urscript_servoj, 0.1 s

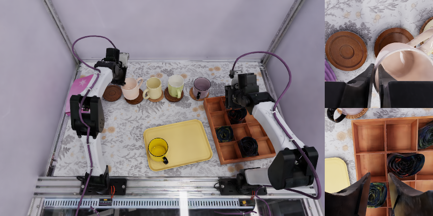R joints 7 78 64 -37 0 0, 338 -265 167, 63 7 -78, 11 -99 0, 32. L joints -4 119 102 -41 5 5, 496 254 116, 52 -12 -85, -22 -98 1, 7. Camera -177 38 976, 52 1 -86, 0 -100 -1
servoj([0.1161, 1.3622, 1.1115, -0.6530, 0.0083, 0.0029]) # right
rq_move(162) # right
servoj([-0.0730, 2.0760, 1.7810, -0.7232, 0.0911, 0.0931]) # left
rq_move(235) # left

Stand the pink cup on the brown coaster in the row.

servoj([-0.0853, 2.0813, 1.7582, -0.6856, 0.0469, 0.0755]) # left
rq_move(255) # left
